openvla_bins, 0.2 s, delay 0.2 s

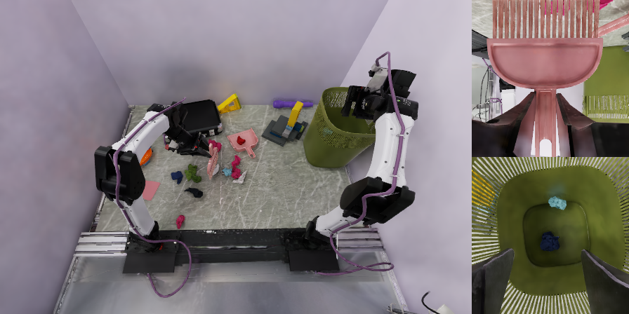R 435 -170 743, 10 -35 93, 99 12 -6, 73. L -109 -15 798, 55 53 65, 24 -84 48, 22. Camera 858, 2 -52 -86

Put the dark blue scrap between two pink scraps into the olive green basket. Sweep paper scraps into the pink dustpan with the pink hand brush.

128 128 128 128 128 128 210 110 125 128 128 125 123 0
